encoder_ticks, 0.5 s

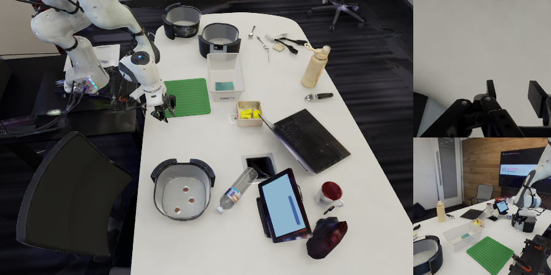R joints -51 20 12 -151 6 180 0, 362 -283 185, 17 -5 -98, 73 68 9, 41. Camera 443 -1034 1120, 7 55 -83, 99 -13 0
1465,2273,2182,332,2111,4093,2052,41

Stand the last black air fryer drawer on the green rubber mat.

1375,2313,2185,429,2150,4017,2050,41
